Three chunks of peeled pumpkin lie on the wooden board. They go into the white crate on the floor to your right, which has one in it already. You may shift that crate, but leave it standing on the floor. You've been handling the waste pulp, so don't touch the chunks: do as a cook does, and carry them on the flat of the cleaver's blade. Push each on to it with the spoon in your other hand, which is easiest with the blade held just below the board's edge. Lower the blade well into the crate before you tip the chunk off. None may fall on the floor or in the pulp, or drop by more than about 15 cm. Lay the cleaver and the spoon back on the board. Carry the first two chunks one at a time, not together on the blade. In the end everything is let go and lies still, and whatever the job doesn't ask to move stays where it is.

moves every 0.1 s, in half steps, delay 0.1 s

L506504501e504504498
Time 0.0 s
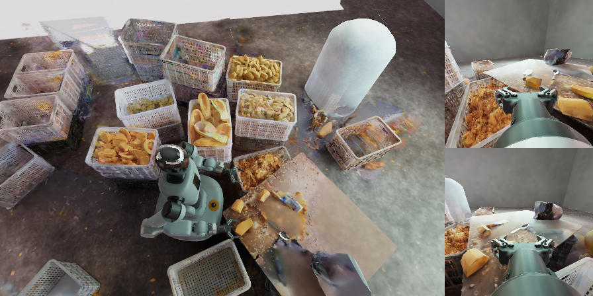C560 R537920320596528505505500400102e375896320 L548924419592531474472502404102e390896456

L522512504504502498500e521518494
L545524508510506499500e541536485
L569536518514508501500e566552476
L590542524514508501500e587562469
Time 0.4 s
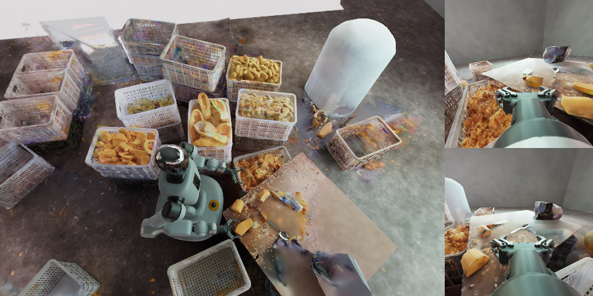C560 R537920320596528505505500400102e375896320 L553927419591532472469506405102e396901455

L608548529514506503500e607564465
L620550530512506505500e626562461
L628544529507508509500e642554456
L632538525503508512500e657542453
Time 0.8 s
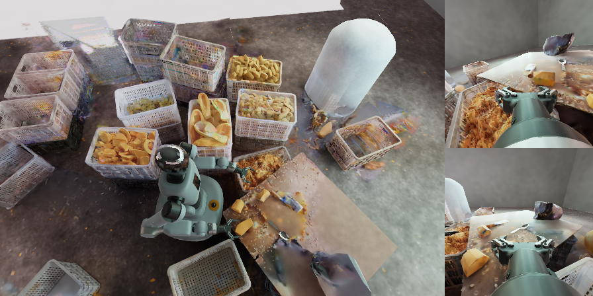C560 R537920320596528505505500400102e375896320 L574937423587538469462514409102e417912447

L633526517499506514500e663528452
L626514501495508516500e663510452
L616500482488510517500e661494454
L605484469487510517500e650480455
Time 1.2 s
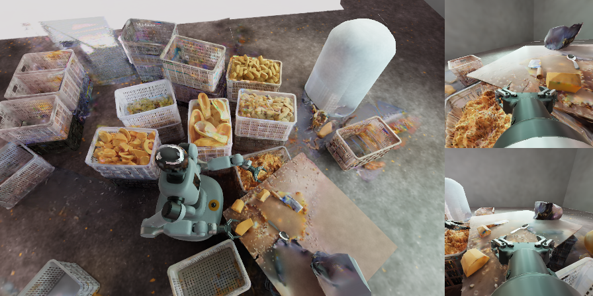C560 R537920320596528505505500400102e375896320 L598943424580547463454509412102e448917438

L592474460485512515500e636470459
L574466452483512513500e617466466
L558466455485510513500e593466472
L542470459489508509500e570470478
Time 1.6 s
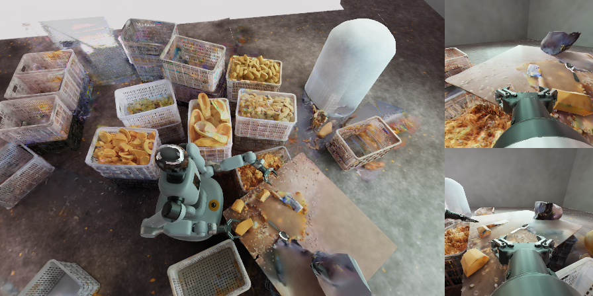C560 R537920320596528505505500400102e375896320 L614938416571551451446495416102e473912431

L526478476492506503500e541480487
L509492491e516492495
hold
hold
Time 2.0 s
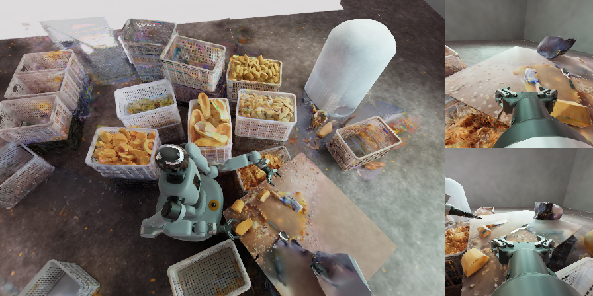C560 R537920320596528505505500400102e375896320 L618935412567551446443490419102e481909428

hold
hold
L501508470501506510460
L499514442502512518460
L501512420502518522460
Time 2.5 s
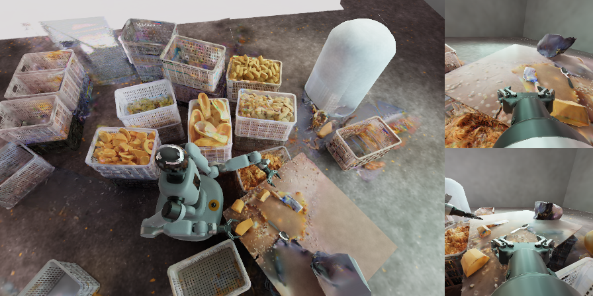C560 R537920320596528505505500400102e375896320 L618936408563554445442487420083e483908429

L499518420504518524474e550470520
L501522422504516522486e551468518
L502530428506516523494
L505538446505510516500
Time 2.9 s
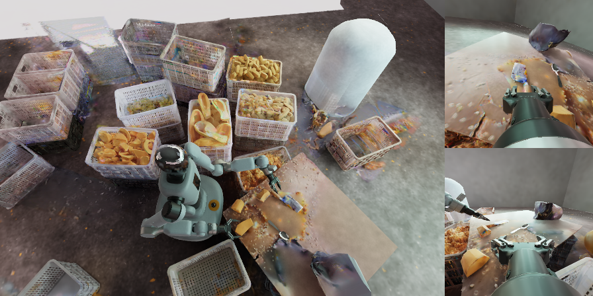C560 R537920320596528505505500400102e375896320 L618940393547564440436478427048e492902430

L509536461503506510500
L508544475505504508500
L510540481506502504500
L508532483e514490505
